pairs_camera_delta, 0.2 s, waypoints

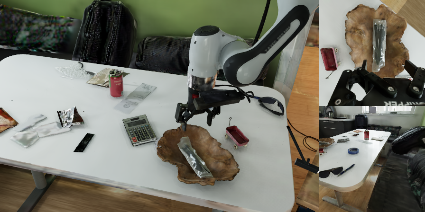R 125 73 1089, -2 83 56, -94 17 -28, 88. Camera 872, 1 -80 -59

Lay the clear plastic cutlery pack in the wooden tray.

position x=+0 y=+0 z=+0 rotation rx=+0.2 ry=+0.4 rz=-0.1
